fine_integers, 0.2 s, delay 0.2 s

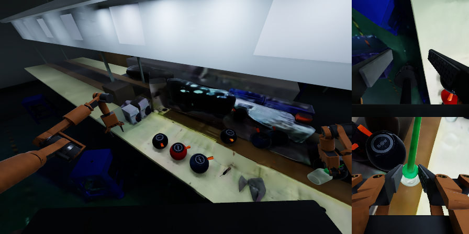R 330 -866 123, -19 -54 -82, -95 33 1, 31. L 646 451 147, 1 0 -100, 63 -78 1, 70. Base. Camera 53 -2 789, 77 0 -64, -2 -100 -3
33023,-86582,12344,15093,-21151,4725,3134,64591,45140,14684,29528,10510,93,7041,0,0,0

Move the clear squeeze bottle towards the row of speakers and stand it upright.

32991,-86693,15780,15067,-21140,4739,0,64599,45128,14684,29526,10521,94,7260,-1,1,-4
